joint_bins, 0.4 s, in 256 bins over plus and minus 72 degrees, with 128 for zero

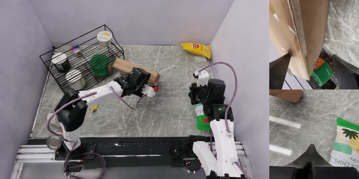R joints -4 43 49 -43 -16 -11, 237 -283 218, 79 21 -57, 26 -96 1, 0. L joints -51 105 79 -20 -17 74, 373 -17 158, 65 -33 -68, -61 32 -73, 86. Camera -181 21 963, 51 -3 -86, -2 -100 2

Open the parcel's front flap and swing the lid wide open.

128 128 128 128 128 128 0 128 128 129 127 128 128 254
